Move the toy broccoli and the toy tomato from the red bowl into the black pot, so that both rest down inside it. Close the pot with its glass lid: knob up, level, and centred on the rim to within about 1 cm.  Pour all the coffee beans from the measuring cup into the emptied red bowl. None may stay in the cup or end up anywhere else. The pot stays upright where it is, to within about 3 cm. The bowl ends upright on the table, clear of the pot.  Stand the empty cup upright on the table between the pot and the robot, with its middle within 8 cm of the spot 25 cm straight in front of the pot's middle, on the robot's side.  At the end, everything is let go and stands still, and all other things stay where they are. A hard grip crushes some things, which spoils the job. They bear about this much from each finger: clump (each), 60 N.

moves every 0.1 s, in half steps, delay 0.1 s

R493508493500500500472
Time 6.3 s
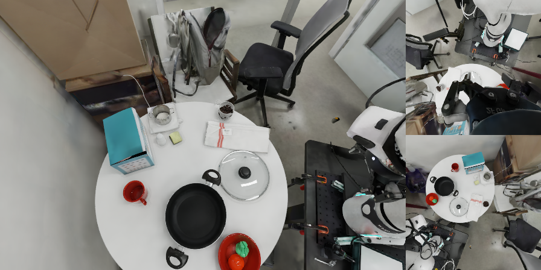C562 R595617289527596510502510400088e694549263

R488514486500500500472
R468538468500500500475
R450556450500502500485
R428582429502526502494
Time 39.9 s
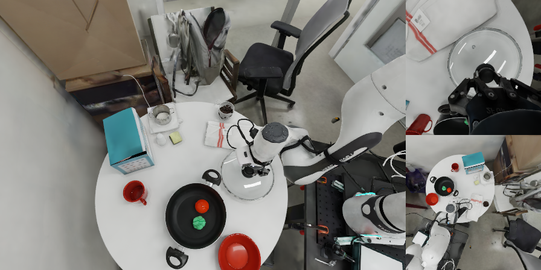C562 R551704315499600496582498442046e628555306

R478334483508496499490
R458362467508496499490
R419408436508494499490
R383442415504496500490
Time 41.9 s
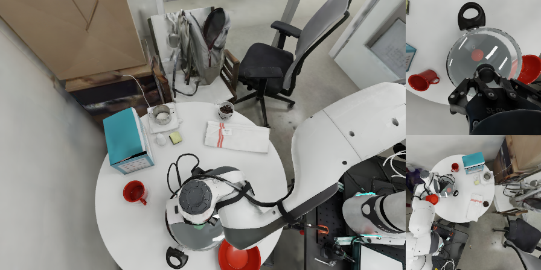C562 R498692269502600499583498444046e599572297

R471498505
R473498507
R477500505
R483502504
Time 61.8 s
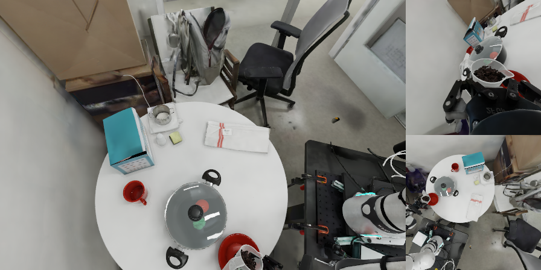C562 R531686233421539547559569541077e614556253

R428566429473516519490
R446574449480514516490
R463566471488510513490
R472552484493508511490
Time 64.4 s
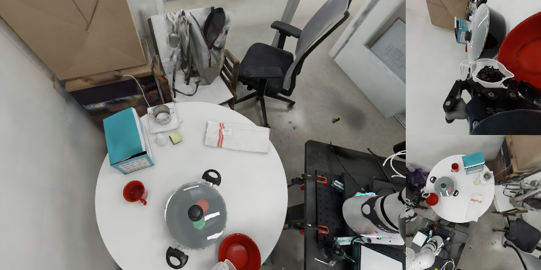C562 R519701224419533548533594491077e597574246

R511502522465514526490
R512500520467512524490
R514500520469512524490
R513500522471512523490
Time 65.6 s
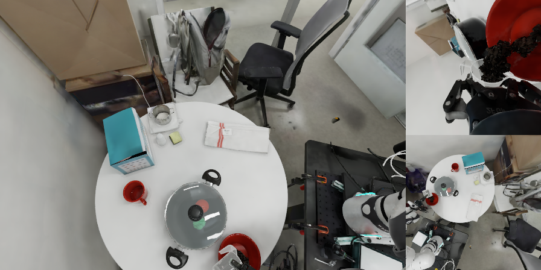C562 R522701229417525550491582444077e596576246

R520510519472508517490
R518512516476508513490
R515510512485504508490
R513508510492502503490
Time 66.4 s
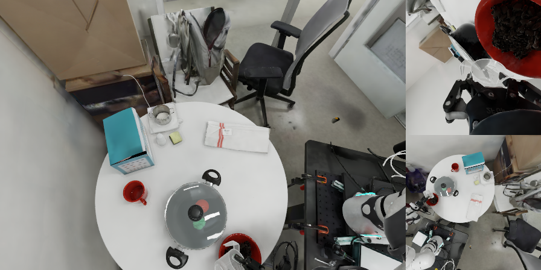C562 R523701231416523550480572433077e595577246

R509506505
R507504505
R504502502
hold
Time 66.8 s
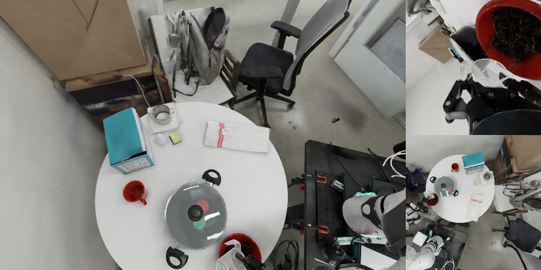C562 R524702232417524550481572433077e594577247

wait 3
R504490500507498495490
R510482503511498491490
R521464511529492477490
R534442518545486463490
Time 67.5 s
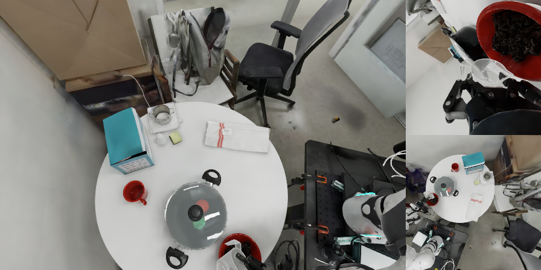C562 R525702232417525549484575436077e596575248

R544430534563484449490
R553426545572482438490
R556438555577482431490
R557452561579482429490
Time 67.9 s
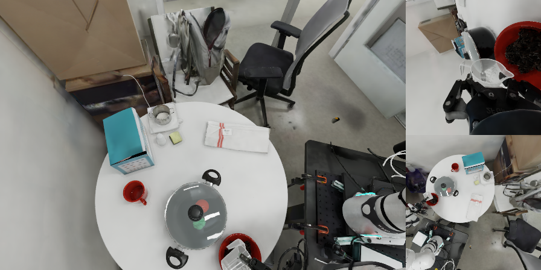C562 R530696235419528551506592460077e600569250

R554468565577480427490
R550480567578480425490
R548488568576480425490
R546492568576480425490
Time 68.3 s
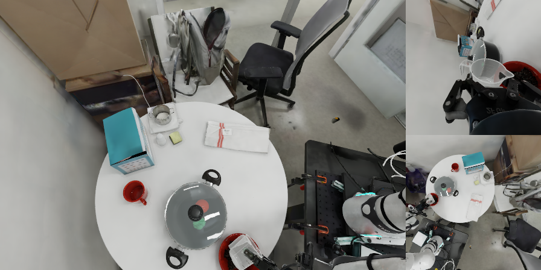C562 R537692244424533556541591502077e607561253

R544496568576480425490
R546498566576480425490
R546502568574482422490
R548504570572482422490
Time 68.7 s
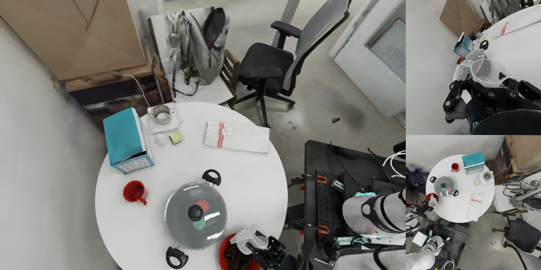C562 R544693255431535563569557544077e609559254

R553510579568484422490
R556514585566488421490
R560532588546500439490
R558548588527510459490
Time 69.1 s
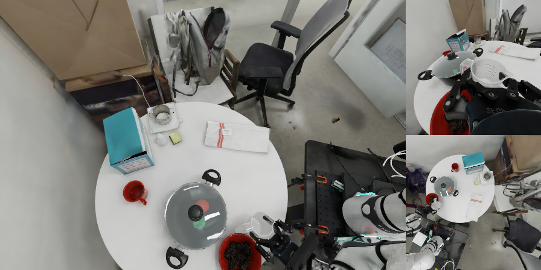C562 R551696267439535571578511562077e608559255

R548574568511514477490
R536596551504516486490
R521596529501512492490
R504590513498508498490
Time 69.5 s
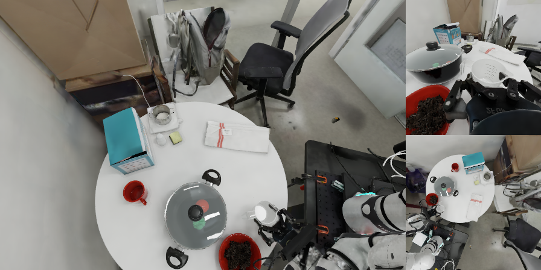C562 R559705277447537576582499558077e603564256

R494572503498506502490
R490556499
R488540497
R486528496
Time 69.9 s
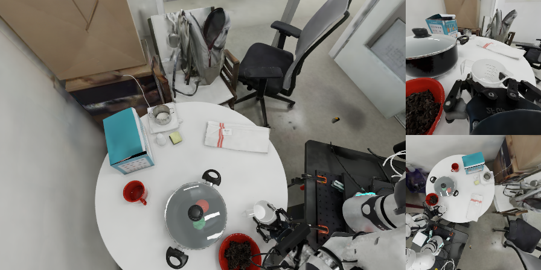C562 R559714277448538577583498556077e596572255

R488520497
R488516499
R488510499
R490508499
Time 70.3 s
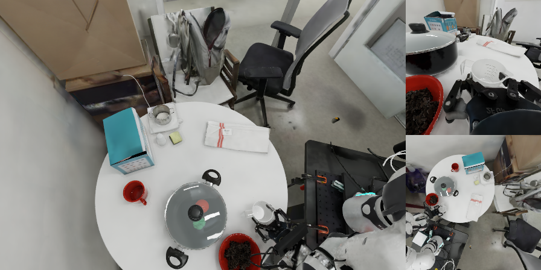C562 R559717277449538577583498556077e594574255

R490504499
R490504497
R490502497
R490502497
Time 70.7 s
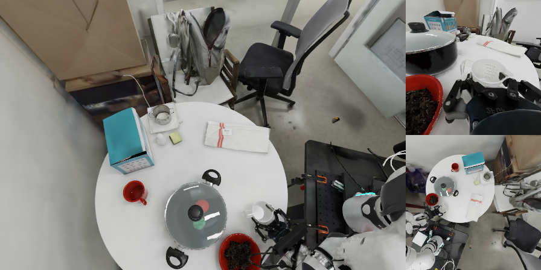C562 R559717277449538577583498556077e594575254

R492502497
R496504500
hold
hold
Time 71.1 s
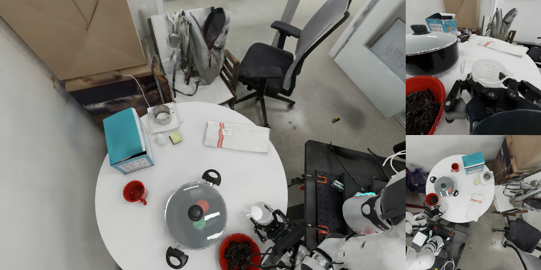C562 R558717277448537577583500556077e594575253

hold
hold
hold
R502500500500500498514
R502500500500500498511
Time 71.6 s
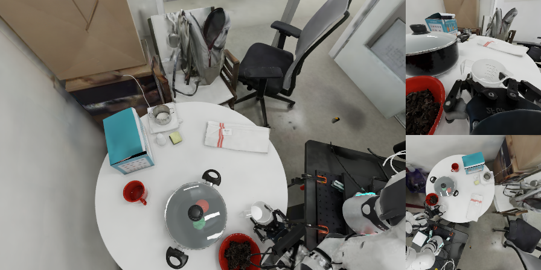C562 R558717277448537577583500556077e593576253

R502500500500500498511
R502500500500500498505
hold
hold
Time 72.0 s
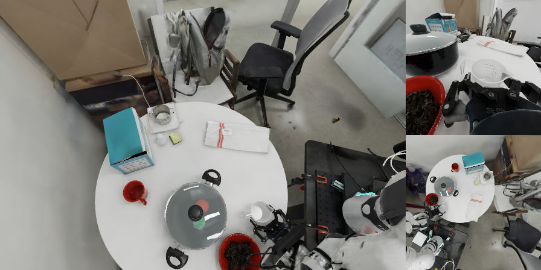C562 R558717277448537577583500556088e593576253

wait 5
R507496491
R512494483
R527484461
R538474440
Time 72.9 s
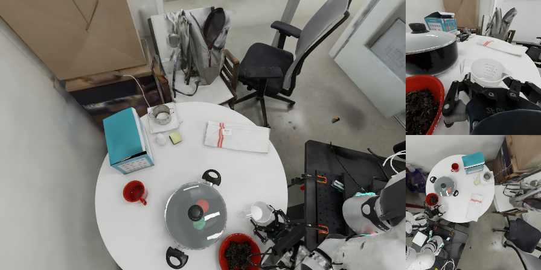C562 R559718276449538577583499555088e594575252

R545454427
R545434427
R536416440503496504500
R528408453503496506500
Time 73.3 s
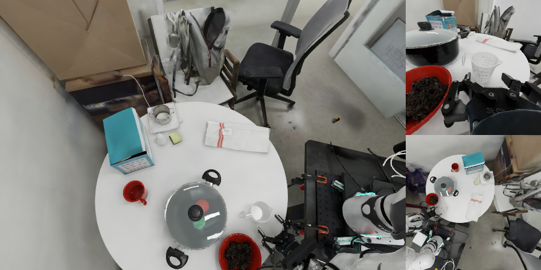C562 R567714264450540577584499555088e597572249

R518418472503496506500
R510430485505498505500
R504450497505498505500
R500464502505498505500
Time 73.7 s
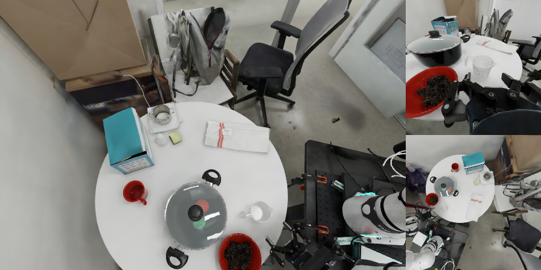C562 R569707260450540577584499555088e603567247

R500472504503498504500
R500476504503498504500
R498476504503498504500
R498476504503498504500
R498478504
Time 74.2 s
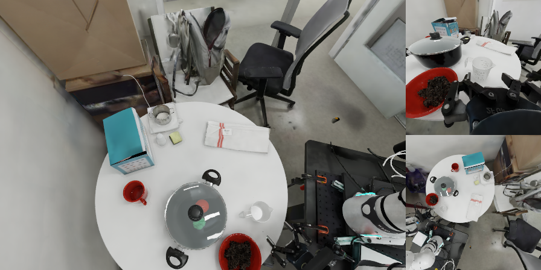C562 R569706260449539577583499555088e604566248

R498484502
R500490500
hold
hold
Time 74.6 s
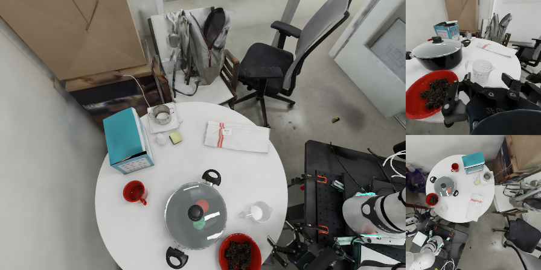C562 R569703260448538577583500556088e605564248

hold
R500504500
R500504500
R500504500
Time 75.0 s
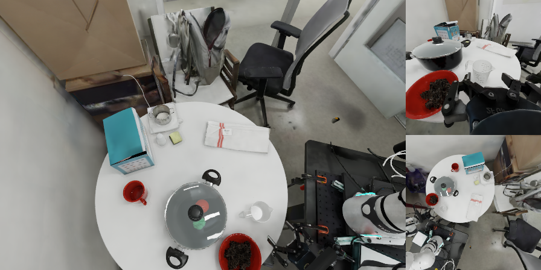C562 R569703260448538577583500556088e605564248

R500504500
R500504500
R500504500
R500504500
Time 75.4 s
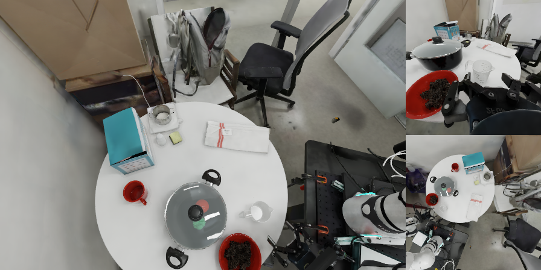C562 R569703260448538577583500556088e605564248

R500504500
R500504500
R500504500
R500504500
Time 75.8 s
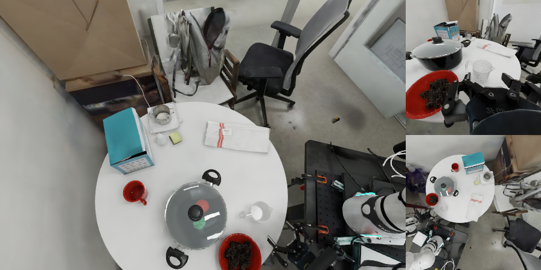C562 R569703260448538577583500556088e605564248

hold
hold
hold
hold
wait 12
done
